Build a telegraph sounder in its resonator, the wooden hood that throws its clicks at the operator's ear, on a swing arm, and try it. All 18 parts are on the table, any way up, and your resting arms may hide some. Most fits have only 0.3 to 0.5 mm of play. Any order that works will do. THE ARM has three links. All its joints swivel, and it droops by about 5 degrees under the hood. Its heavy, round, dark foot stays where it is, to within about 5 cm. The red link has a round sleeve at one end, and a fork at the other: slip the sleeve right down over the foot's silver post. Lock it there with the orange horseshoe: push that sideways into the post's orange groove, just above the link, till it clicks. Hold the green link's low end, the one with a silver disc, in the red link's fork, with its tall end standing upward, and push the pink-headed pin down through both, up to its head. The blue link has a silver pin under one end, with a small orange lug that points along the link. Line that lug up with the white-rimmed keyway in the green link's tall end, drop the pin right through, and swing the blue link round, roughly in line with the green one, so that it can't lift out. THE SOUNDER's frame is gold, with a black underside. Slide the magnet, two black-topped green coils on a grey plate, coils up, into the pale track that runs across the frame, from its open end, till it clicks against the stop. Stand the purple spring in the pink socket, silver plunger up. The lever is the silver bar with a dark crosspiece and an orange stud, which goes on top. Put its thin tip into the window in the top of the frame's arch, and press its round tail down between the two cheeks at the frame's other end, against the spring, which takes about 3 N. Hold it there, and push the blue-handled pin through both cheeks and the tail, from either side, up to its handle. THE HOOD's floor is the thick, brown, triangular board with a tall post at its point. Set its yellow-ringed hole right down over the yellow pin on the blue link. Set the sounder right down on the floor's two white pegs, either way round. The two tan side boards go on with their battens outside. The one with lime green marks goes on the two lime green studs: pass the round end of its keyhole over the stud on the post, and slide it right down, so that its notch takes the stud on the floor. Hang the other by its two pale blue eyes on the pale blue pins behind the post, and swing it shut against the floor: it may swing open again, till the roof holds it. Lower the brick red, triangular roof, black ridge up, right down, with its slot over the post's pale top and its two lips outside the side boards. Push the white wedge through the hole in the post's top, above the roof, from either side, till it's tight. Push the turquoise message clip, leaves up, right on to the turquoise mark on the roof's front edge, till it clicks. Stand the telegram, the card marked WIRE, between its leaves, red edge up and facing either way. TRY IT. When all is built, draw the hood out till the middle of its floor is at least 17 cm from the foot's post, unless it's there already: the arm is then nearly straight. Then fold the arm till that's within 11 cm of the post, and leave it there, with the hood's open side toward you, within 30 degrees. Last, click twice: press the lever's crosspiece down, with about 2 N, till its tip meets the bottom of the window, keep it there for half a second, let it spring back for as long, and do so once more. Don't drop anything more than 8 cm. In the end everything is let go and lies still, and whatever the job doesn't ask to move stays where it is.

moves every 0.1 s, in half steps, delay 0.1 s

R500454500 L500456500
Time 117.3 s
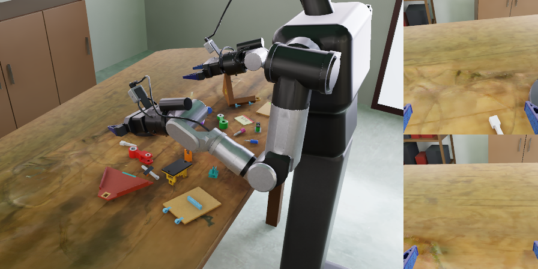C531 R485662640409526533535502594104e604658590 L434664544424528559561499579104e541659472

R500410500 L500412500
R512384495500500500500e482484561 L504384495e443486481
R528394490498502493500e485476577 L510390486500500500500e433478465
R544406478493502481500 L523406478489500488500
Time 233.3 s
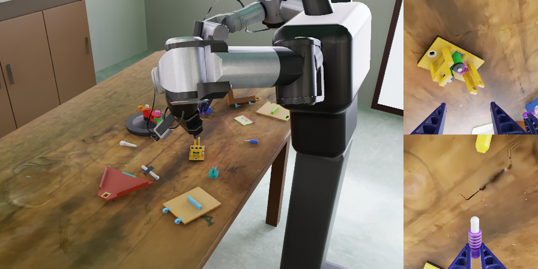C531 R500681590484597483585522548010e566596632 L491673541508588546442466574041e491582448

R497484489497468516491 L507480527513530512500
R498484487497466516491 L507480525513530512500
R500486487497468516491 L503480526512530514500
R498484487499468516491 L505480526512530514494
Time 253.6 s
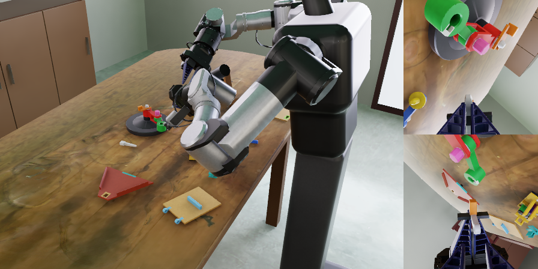C531 R484655592456554428576565503020e576606636 L475666574454557568428431509007e504636459

L505498518508494494495
L502498513508494494495
L502500513508494494495
L500498513508494494495
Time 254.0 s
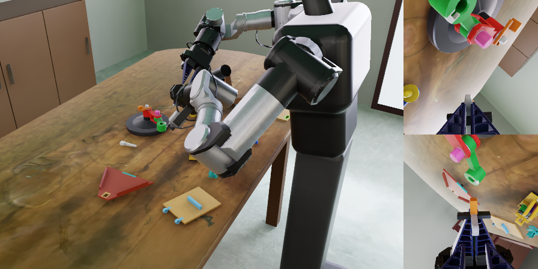C531 R484655592456554428576565503020e576606636 L476666577453555569425434502007e506639461

L502498513506496493495
L500498506
hold
hold
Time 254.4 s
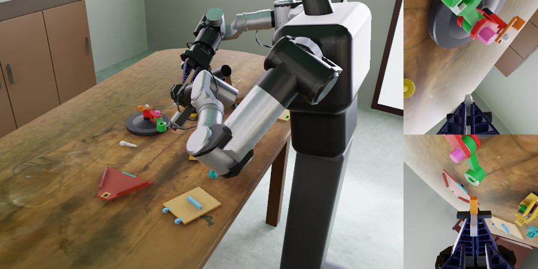C531 R484655592456554428576565502020e575607635 L476666579454555570423436499007e507641463

hold
R491510487501498498500
R483518478499498496500
R486514477
R490512485501498498500
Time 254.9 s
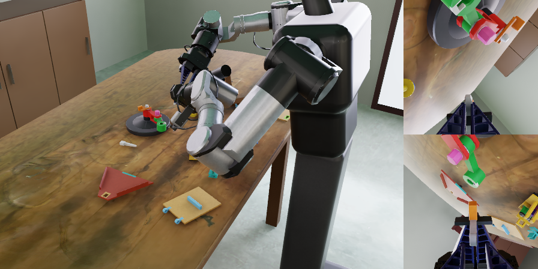C531 R482657589458555428577563503020e572608634 L476665579454555570423437499007e507641463

R490510485
R490510485501496498500
R491508489
R493506489
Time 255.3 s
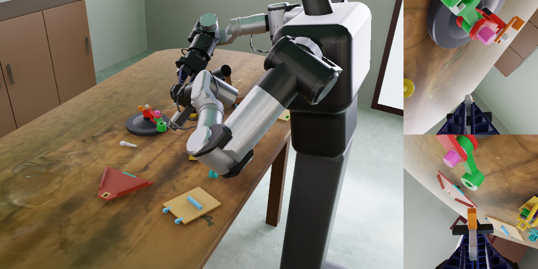C531 R480659586460555427578562504020e570609632 L476665579454555570423437499007e507641463

R495506490
R493508489
R495506490
R495502494
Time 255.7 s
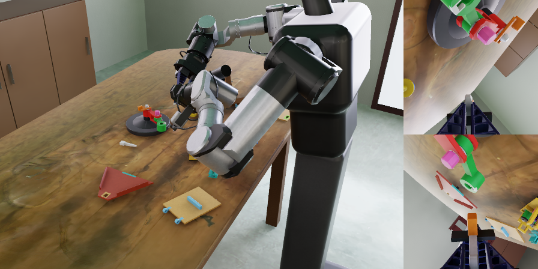C531 R479661584460555427578562504020e568609631 L476665579454555570423437499007e507641463

hold
R499500498500500500480
R500500500500500500480
R500500500502500501493
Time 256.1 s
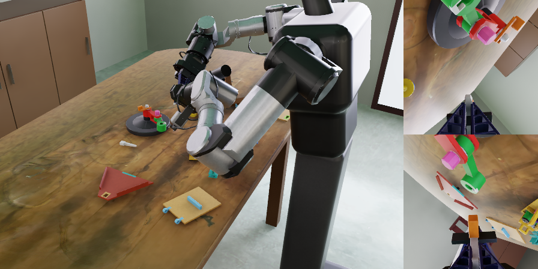C531 R479661584459555427578562504007e568610631 L476665579454555570423437498007e507641463

R500500500502500501494
R501500498500500500494
R500500500500500500494
hold
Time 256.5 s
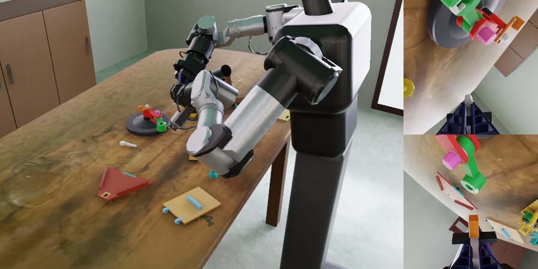C531 R479661584459556427578562504007e568609631 L476665579454555570423437498007e507641463

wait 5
L500500500500500500514
L500500500500500500511
L502500501500500500508
hold
hold
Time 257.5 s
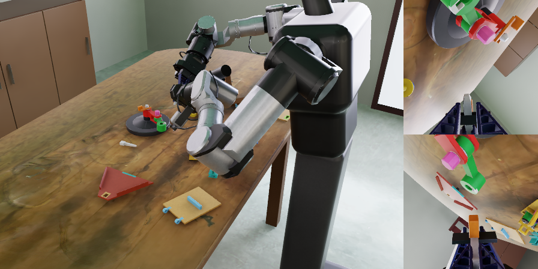C531 R479661584459556427578562504007e568609631 L476665579454555570423436498017e507640462

hold
L511488483
L520476466
L522472454
L523472451501502498500
R503500490507490511494 L515482456498510485500
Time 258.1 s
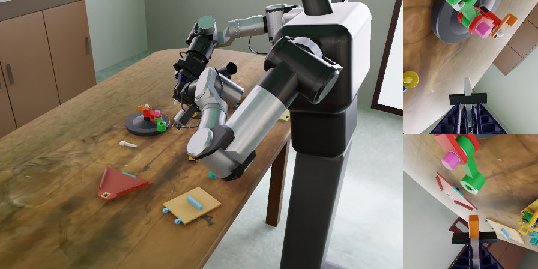C531 R479661584459556427578562504007e568609631 L481660571455555570422437499017e506636455

R505502483515480521494 L505490462496518472500
R504498480516478524494 L490488464496518472500
R502498480516478524494 L486490462496516472500e480432456
R502498480515478525494 L488494463494516471500e485438466
